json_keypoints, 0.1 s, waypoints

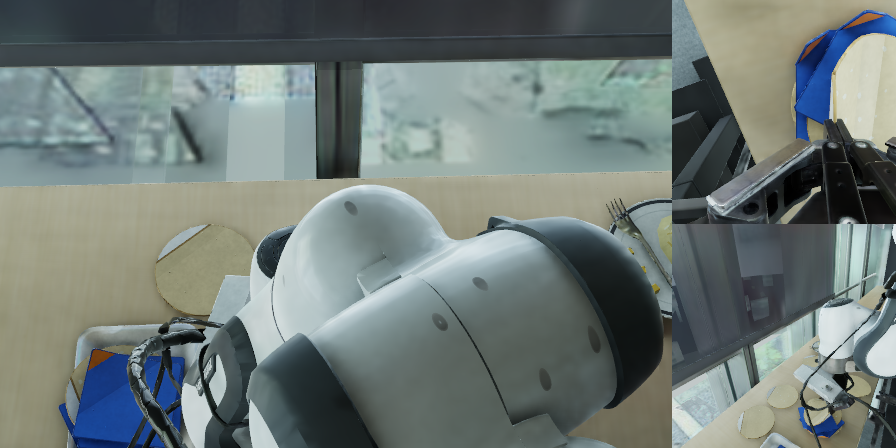R 462 220 71, 0 0 -100, 96 -27 0, 3. Camera -10 190 1211, 53 0 -85, -1 -100 0
{"arm": {"points": [462.6, 219.2, 191.5, 451.2, 222.9, 71.5, 473.4, 216.8, 71.5]}}

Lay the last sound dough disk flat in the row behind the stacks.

{"arm": {"points": [463.0, 220.1, 193.7, 451.7, 223.1, 73.7, 473.9, 217.0, 73.7]}}
